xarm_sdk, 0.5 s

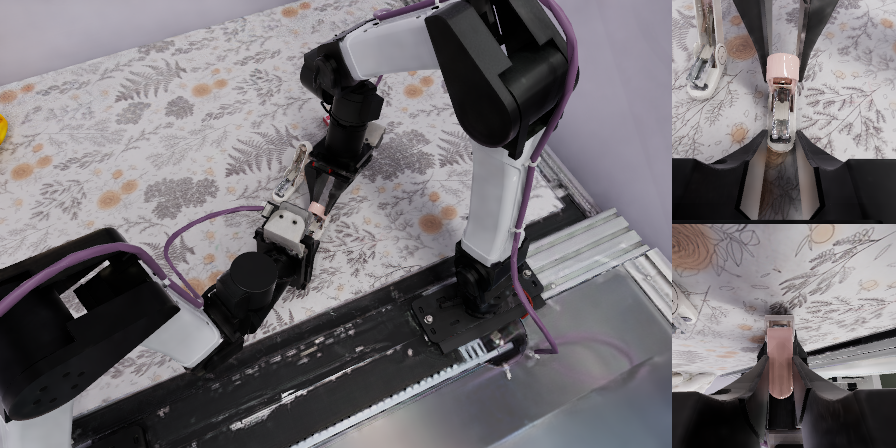R 233 -149 53, -22 30 -93, -79 -61 0, 22. L 199 -104 19, 61 -75 -25, -78 -63 1, 27. Camera -124 -12 690, 43 -19 -88, -41 -91 0
right.set_servo_cartesian([233.2, -149.0, 53.3, -179.7, 22.0, -52.4])
right.set_gripper_position(205)
left.set_servo_cartesian([199.1, -104.0, 19.3, 176.8, -75.4, -47.8])
left.set_gripper_position(250)

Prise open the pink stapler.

right.set_servo_cartesian([251.1, -171.1, 49.0, -179.4, 20.5, -51.0])
right.set_gripper_position(187)
left.set_servo_cartesian([198.5, -103.5, 17.9, 177.3, -75.0, -48.4])
left.set_gripper_position(115)
